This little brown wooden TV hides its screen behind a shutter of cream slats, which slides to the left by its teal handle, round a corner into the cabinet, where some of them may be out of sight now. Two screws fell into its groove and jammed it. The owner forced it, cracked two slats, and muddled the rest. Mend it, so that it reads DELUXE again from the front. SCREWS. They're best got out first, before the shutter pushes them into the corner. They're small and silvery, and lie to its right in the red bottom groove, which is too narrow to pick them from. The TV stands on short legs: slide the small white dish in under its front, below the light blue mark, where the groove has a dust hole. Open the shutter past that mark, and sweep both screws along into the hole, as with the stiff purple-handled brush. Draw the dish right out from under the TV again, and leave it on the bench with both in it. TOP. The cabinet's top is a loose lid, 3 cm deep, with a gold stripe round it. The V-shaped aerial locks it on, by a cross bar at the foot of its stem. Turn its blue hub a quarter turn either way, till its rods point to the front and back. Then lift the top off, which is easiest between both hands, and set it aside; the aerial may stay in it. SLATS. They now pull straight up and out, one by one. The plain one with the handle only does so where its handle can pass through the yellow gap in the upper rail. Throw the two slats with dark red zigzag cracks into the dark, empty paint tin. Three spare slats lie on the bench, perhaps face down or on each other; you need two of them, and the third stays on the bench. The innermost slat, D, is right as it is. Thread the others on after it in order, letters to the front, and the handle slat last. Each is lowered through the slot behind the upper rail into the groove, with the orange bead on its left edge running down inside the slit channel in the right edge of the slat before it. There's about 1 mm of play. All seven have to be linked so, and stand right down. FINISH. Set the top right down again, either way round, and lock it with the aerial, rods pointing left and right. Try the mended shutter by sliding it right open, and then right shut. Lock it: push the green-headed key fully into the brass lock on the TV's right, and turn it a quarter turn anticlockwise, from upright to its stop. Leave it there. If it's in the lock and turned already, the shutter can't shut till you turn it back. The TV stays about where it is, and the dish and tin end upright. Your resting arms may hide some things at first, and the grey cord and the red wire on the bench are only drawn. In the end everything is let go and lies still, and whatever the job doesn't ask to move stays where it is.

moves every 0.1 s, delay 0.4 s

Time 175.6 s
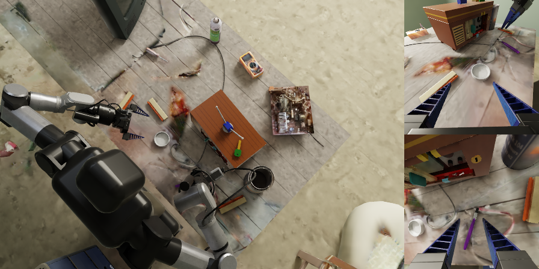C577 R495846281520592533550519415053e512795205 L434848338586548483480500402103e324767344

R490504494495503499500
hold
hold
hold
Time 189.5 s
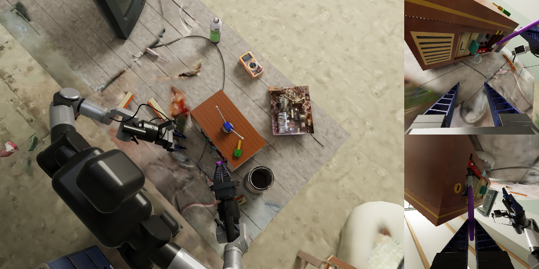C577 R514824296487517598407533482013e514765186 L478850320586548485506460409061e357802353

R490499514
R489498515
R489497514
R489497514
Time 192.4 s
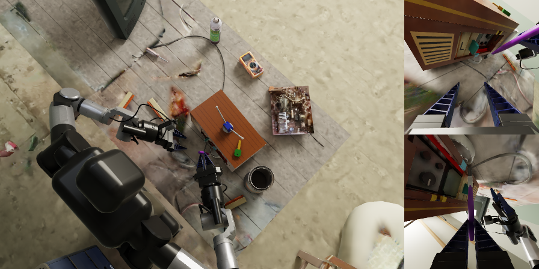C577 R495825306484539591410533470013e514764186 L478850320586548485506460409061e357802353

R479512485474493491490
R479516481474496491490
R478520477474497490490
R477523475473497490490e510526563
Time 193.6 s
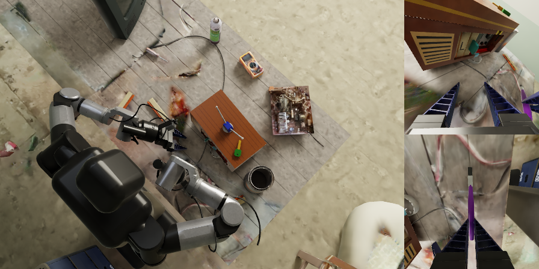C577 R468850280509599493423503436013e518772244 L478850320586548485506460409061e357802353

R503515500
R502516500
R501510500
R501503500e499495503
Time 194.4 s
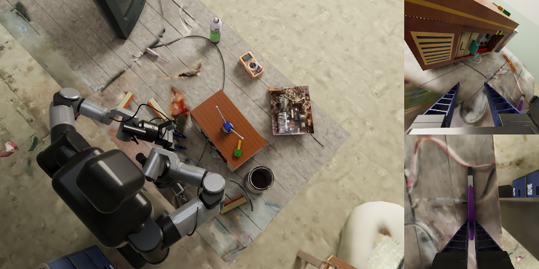C577 R462863273521594474422500437013e506777264 L478850320586548485506460409061e357802353

R501501500500501500522
R501501500500501500522
R501500500500500500516
hold
hold
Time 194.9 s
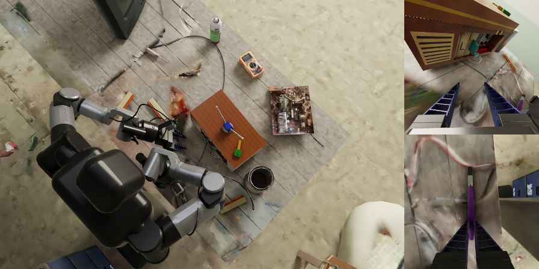C577 R462863273521594473422500437015e506776264 L478850320586548485506460409061e357802353

hold
hold
R499489500
R499478500
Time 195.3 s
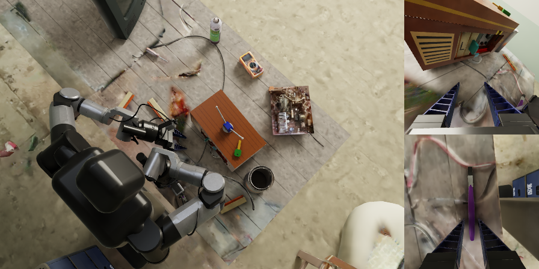C577 R462863273521594473422500438033e507776264 L478850320586548485506460409061e357802353

R503476505500497500500
R506480508500494499500e500475505
R515479518499486499500e498470507
R524477528498478499500
R529477535499476498495
R529478536499474499495
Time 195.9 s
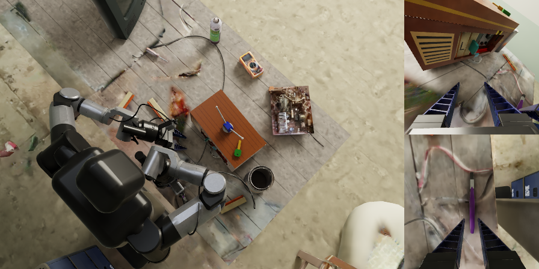C577 R462856274522594474424499435033e507771264 L478850320586548485506460409061e357802353

R529482535499473498493
R530485534500473496500e498477500
R528489532500473496495e498479499
R528491532501473496500
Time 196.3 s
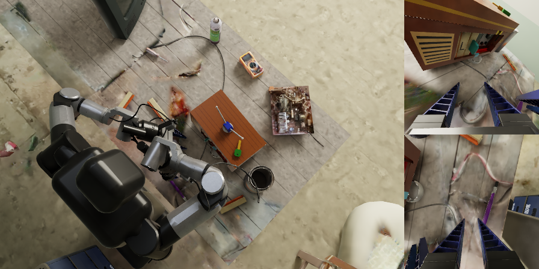C577 R472847286531593480450498413031e507760266 L478850320586548485506460409061e357802353

R523494529501473496500
R520495528502473495500
R515497526502473495495
R512499524502473495495
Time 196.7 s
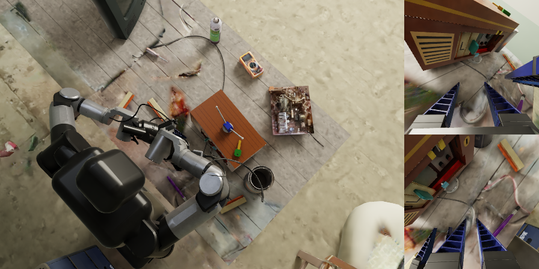C577 R484841300540591495491498400024e506753265 L478850320586548485506460409061e357802353

R510500521502475495495
R509499518502477495500
R505500512501484497500e507505492
R504500508501490498500e506507494
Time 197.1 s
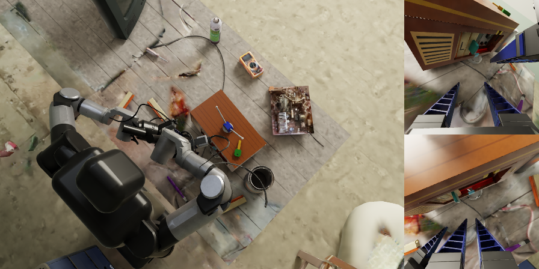C577 R491840312545588515532500405020e508751263 L478850320586548485506460409061e357802353

R501501503500495499500
hold
hold
hold
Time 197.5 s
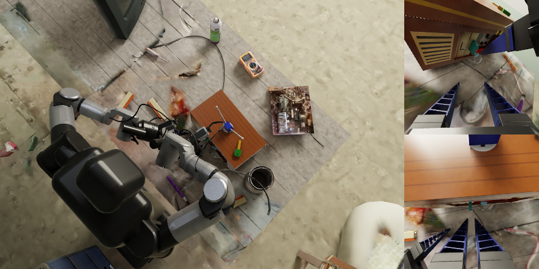C577 R495839319543585530558500419017e510750260 L478850320586548485506460409061e357802353

hold
R503507502497500504500
R506512504495500508500
R512512507497501506500
R512513508498501504500
R511512507
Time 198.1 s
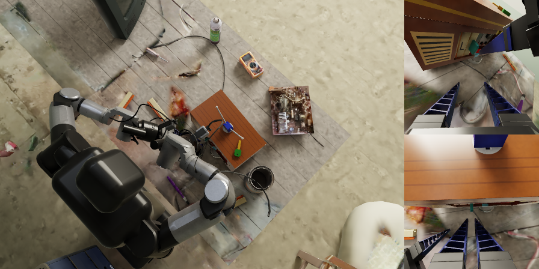C577 R495840320542585531561499421017e511752259 L478850320586548485506460409061e357802353

R511511507
R507506504500500500483
R504502501500500500483
R501500501500501500493
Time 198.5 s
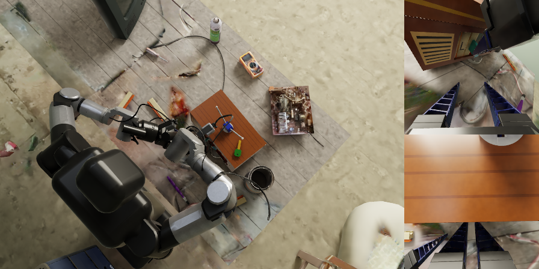C577 R498845322535590527561500421017e512754258 L478850320586548485506460409061e357802353

R501500501500501500493
R501500501500500500493
R508500493499501499493
R514500485499503498493
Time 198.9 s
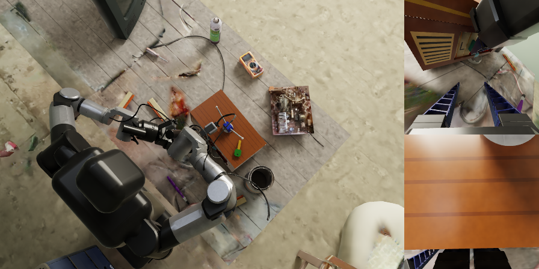C577 R500847324534590527561500421008e512756258 L478850320586548485506460409061e357802353

R519500477499503498493
R522500473e515504472
R523501472e515505468
R522501472
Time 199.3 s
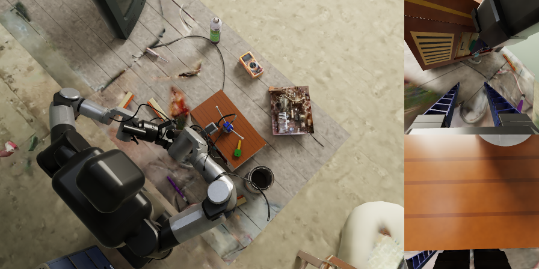C577 R502847322535590526561499420008e513756256 L478850320586548485506460409061e357802353

R522501472
R522500473
R520501475
R519501477
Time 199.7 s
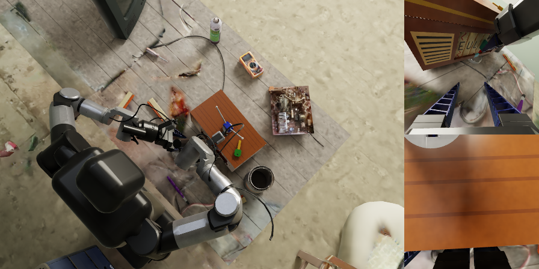C577 R509847312536590525559499420008e518756246 L478850320586548485506460409061e357802353

R516501481e504503477
R513501484e503505481
R508501490
R505501495
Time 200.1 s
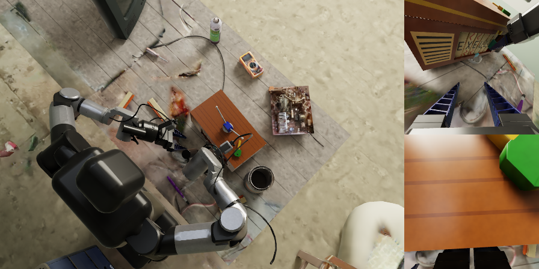C577 R517847302536590525559499420008e521754235 L478850320586548485506460409061e357802353

R505501495
R505501495
R505501495
R505501495
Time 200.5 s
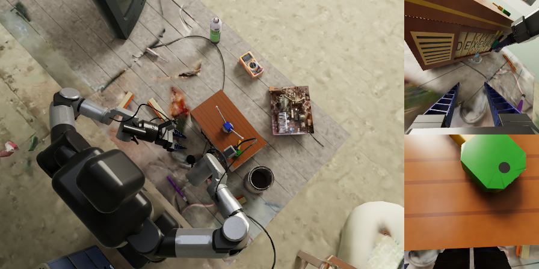C577 R520847298536590526560499420008e522755229 L478850320586548485506460409061e357802353

R505501495
R505501495
R505501495
R505501495
R505501495
R505501495
R505501495
R503501497499500500493
R501501499500499501493
R502501499500500501514
R502500499500500500508
R501500499500500500505
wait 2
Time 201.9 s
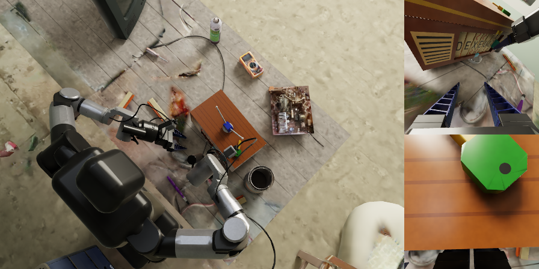C577 R520847298535590527561500421009e523755228 L478850320586548485506460409061e357802353

hold
R492494495
R485488490
R484481491504500495500
R486478493508500490500
R485475503505498493504
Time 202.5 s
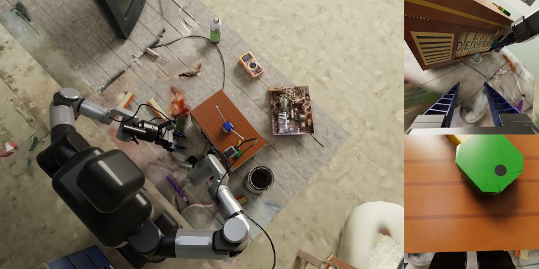C577 R520847298535590526561500421016e523754227 L478850320586548485506460409061e357802353

R486472512501497497500
R490458528501497496514e496490521 L510501495504504501491
R491449534501498496512e494488526 L521503490509507502491
R504452545504499497520 L538503481515512502479
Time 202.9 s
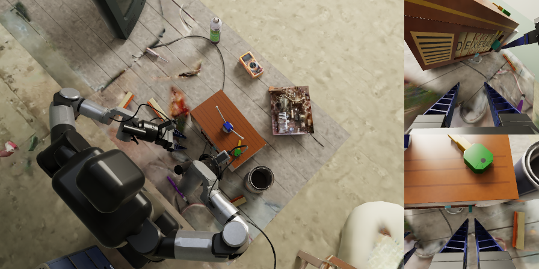C577 R514839294542585531560500420016e522752227 L478850320586548485506460409061e358802353

R517459551506499497515 L547505476519516503483
R523473551505502498517 L549503477519516503477
R522484551504503498511 L545504480518515503485
R517492539502503499510e494511525 L533504485514511502486
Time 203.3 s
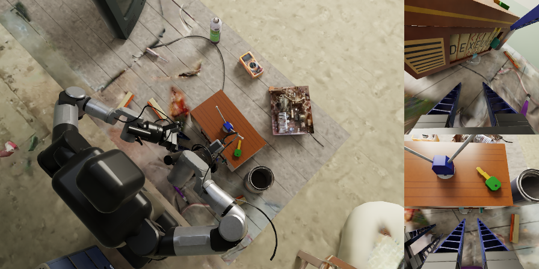C577 R510823305545583533563497422033e520748235 L484851318584552483500469405049e366802354

R513494526501503499505e495511519 L523503490509507501493
R506498513 L511503495504503501500
R502499504 L504500498
hold
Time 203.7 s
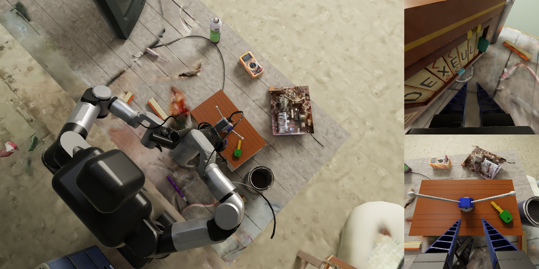C577 R518813325548579538562499422053e517746244 L503853308578560480479494402021e392800355

hold
hold
R505507504 L504508497
R509515508 L509516495
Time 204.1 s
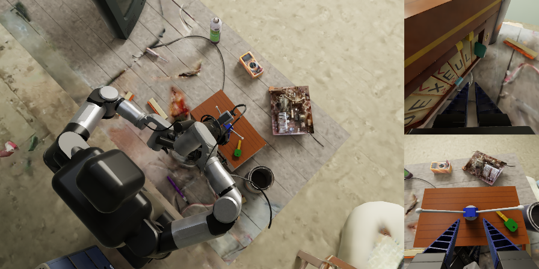C577 R520812330549579537561500421056e516749248 L507853307576561480475500403016e399799353

R510520508 L509517495
R510518507 L508515497
R506510503500500500460 L508512498
R502503500500500500460 L508512498
R500500500500500500460 L505507499500501500483
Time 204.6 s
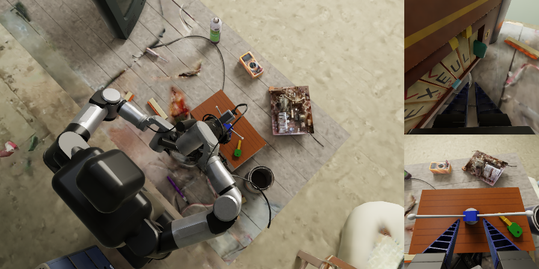C577 R523816332549579537561500421056e516751249 L509857306576561480475500403016e400801351

R500501500500500500460 L501503499500501500483
R500501500500500500460 L500501500500500501495
R500500500500500500460
hold
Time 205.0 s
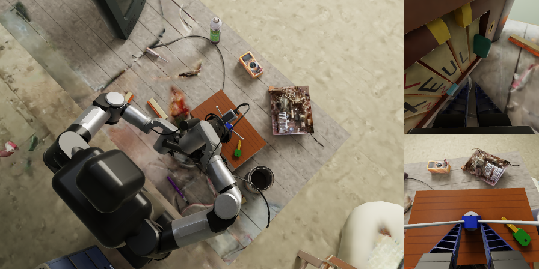C577 R525819333549579537561500421042e516753250 L513861305576561480475500403010e403803349

hold
R500500501500493500490
R500500501500487500490
R500500500500479501490 L487500500
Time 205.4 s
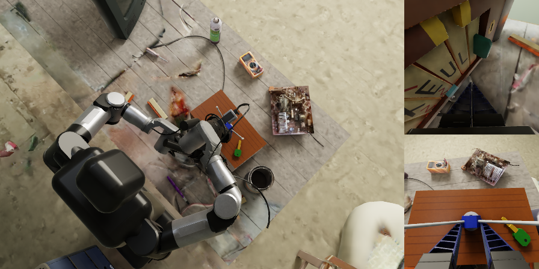C577 R525819333549579537561500421042e516753249 L513862305576562480475500403004e404802349

R499500500500472501490 L475500501
R499500499501470500490e511509465 L467500502
R499500499501470500490e508511469 L464499501
R500500499500470501490 L467499502
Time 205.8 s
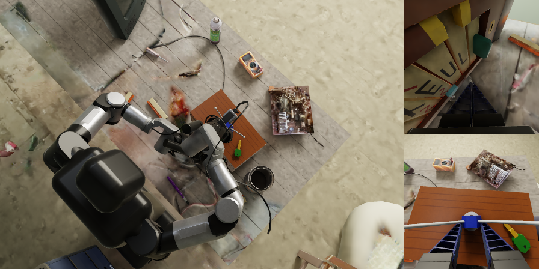C577 R525819334543579544572499430042e518753245 L512862304576562480474500403004e402803349

R501500500500471501490 L472498504
R502500500501471501490 L475494515501501501497
R502500500500471501490 L476489525502501502497
R502500500500470501490 L478487532503501502497
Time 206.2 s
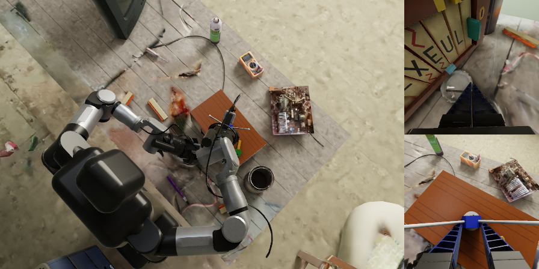C577 R524819334519579559596499471042e522755232 L499862305576562480474500403004e392803352

R502500500500470502490e498519516 L478486531502502502497
R503500499500472502490e496519523 L478489533502501503497
R503500500500475502490 L477493532502500502497
R502500500500483501490 L477497532502499502497
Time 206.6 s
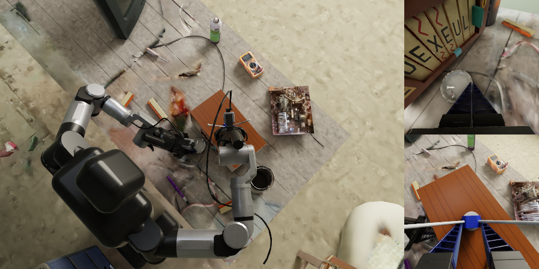C577 R523819334491579561599499517042e523758229 L488860312574565480474500404004e382798358

R503500500499489501490 L475500532502498503497
R503500499499494500490 L480501533502497502497
R503500500 L484501535501497501497
R502501500 L491503538500494497497
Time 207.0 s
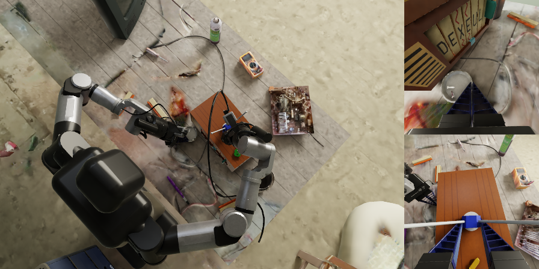C577 R522819334466578552584499555042e521764238 L478857326571568481473501404004e373786364

Re500507499 L496503542499491494497
Re500507499 L499506541497491494497
L502505543498491494497
L502506530499494495497
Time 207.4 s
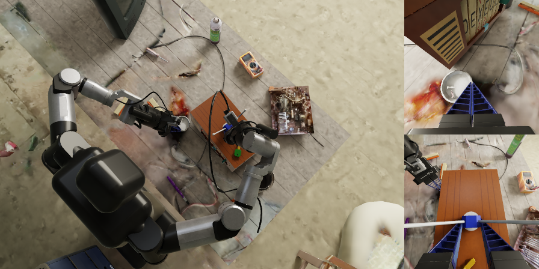C577 R523819334462579549579500561042e520764243 L471858340570570485477502403004e365779365

L500507518499496497497
L501504506
hold
hold
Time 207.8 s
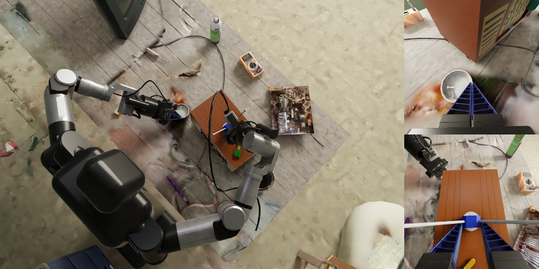C577 R523819334462579549579500561042e520765243 L471860355577563492489500401004e361779364

hold
hold
R501500499500501500515 L499501500500500501515
R501500499500501500516 L499501500500500501515
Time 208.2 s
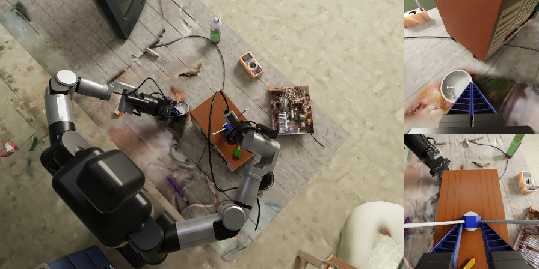C577 R523819334462579549579500561042e520766243 L471861358579561493492500400004e361780364

R500500499500500500514 L500500500500500500511
R496497502 L502497501
R496497502 L501498500
R499498501
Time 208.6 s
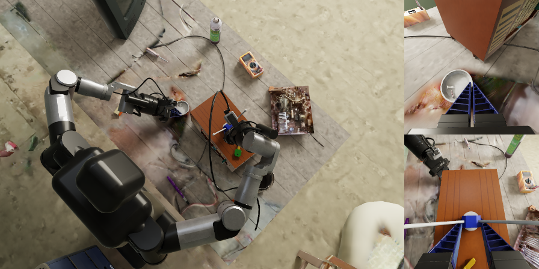C577 R523820334463579549580500560048e520766243 L471862358578562493492499400012e361780364

hold
R504489494 L498488500
R509480488 L495477500
R515480482500501500500 L496466500500501503500
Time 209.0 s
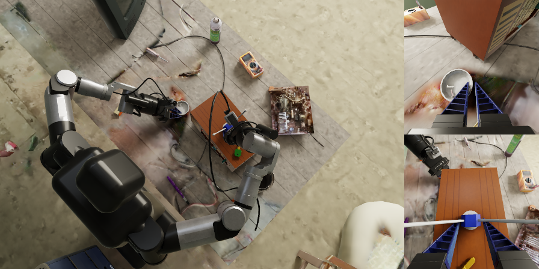C577 R523820334463579549580500561056e520766243 L471862359578562493492500400017e361780364

R517485478499503501500 L498461497500502506500
R524492464496507502500 L506450495500503513513
R529497453494510503500 L510446491499504520513
R529504446492512506506e505505471 L522449497495509516522
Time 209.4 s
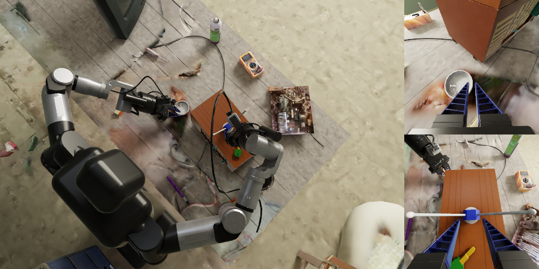C577 R526815330462579549580501561056e521763240 L469856359578563493492499400017e360775365

R515504468495508505506e502508485 L522466499492508508516
R514506467495509506500 L527465504487509508508
R513510459492512508500 L532465504488513510518
R515515454490515510500 L540463509492512508518
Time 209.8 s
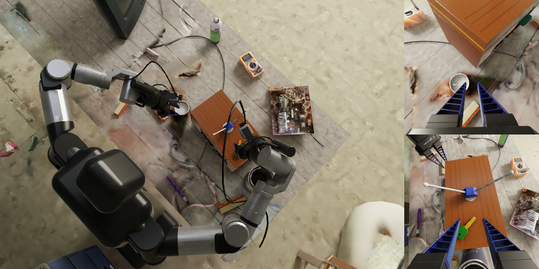C577 R536812314465581547586508551057e523761231 L471838356561578486487493401033e368760367

R503517470492510510500 L531480511495508504518
R497518481494506509500 L526490512496505500509
R495511492497502505500 L511498509
R499504497 L505497503
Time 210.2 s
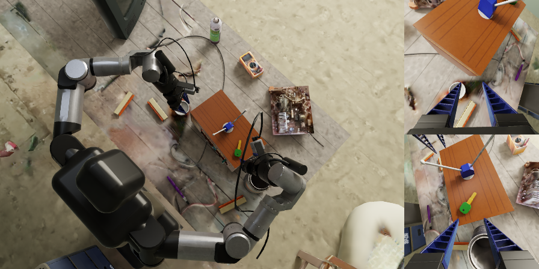C577 R542814298463581545591521536061e523763223 L482824355545582464472475407057e388760366

hold
hold
hold
hold
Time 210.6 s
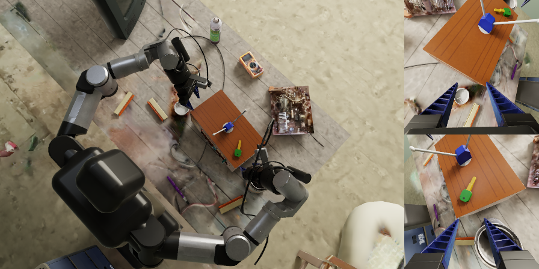C577 R541819292459581542591532527061e523764221 L490820358540581458466470411070e405762361

R495505505 L503503494
R491508510 L506506488
R489510510 L506508486
R491509508 L505507488
R494506505 L503505493
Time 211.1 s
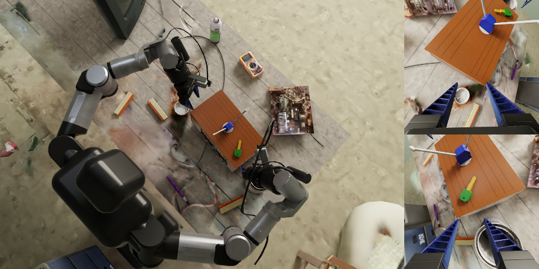C577 R541820292459581543591532527061e523765221 L490820358540581458466470411070e405762361

R496504503 L502503495
R497502503 L502502497
R497502503 L502502496
R496501504 L502501496
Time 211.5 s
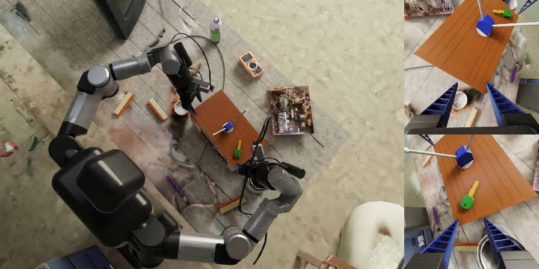C577 R538822296459581543591532527061e523766221 L493822354540581458466470411070e406763361

R495501505 L503501495
R495498506 L504498494
R494495506 L504496493
R494490507 L504490493
